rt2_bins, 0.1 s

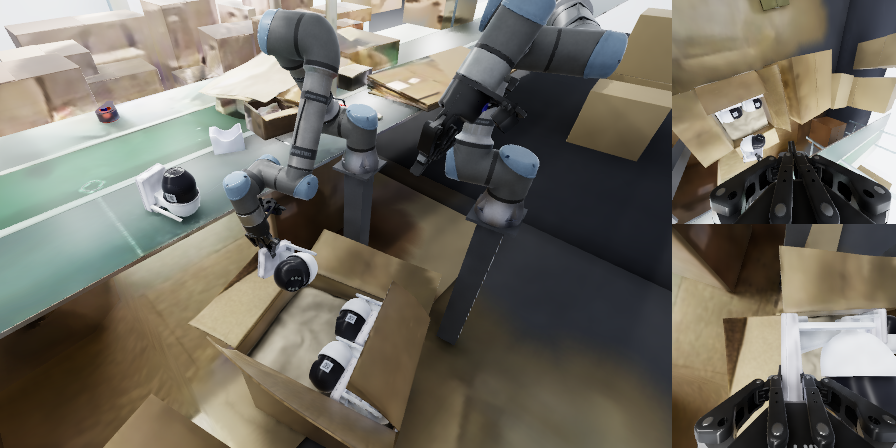R 514 -310 -96, -14 11 -98, -8 99 12, 25. L 505 150 403, 50 -26 -82, 84 -8 54, 0. Camera 1049 344 756, -61 -43 -66, -57 82 0

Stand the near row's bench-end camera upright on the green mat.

0 126 114 148 129 109 124 254 128 128 128 128 128 128 255
